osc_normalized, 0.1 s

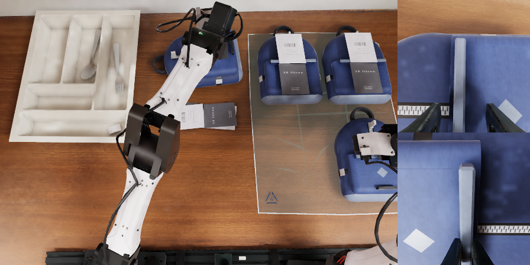R 294 -381 92, -1 -1 -100, 100 6 -1, 9. L 590 75 90, 55 9 -83, 17 -99 0, 37. Camera 59 55 896, 32 3 -95, 5 -100 -2

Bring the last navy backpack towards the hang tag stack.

[0.000, 0.000, 0.000, 0.000, 0.000, 0.000, 1.00, 0.000, 0.000, 0.000, 0.000, 0.000, 0.000, 0.31]
